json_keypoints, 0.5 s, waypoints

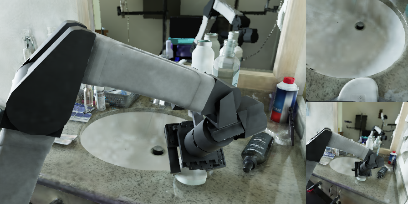R 334 -237 25, 57 40 -72, 53 -84 -4, 65. Camera -118 -316 404, 86 31 -41, 34 -94 0
{"arm": {"points": [265.8, -284.8, 111.4, 311.2, -201.0, 26.8, 356.9, -273.2, 23.1]}}

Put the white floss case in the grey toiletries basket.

{"arm": {"points": [287.9, -234.3, 177.5, 354.4, -173.5, 90.7, 375.9, -240.8, 88.8]}}
